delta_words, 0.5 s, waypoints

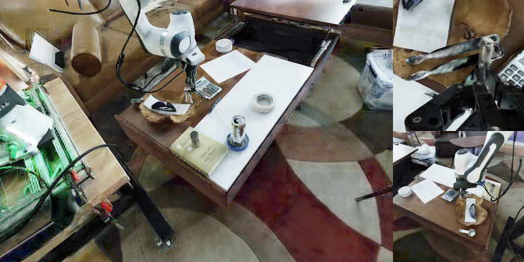R -94 648 778, 1 100 -3, 17 3 98, 13. Camera 746, -9 79 61, 99 12 0

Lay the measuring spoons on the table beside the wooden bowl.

R left 58 up 6 away 37 tipaway 1 ccw 18 tipleft 1 close 12
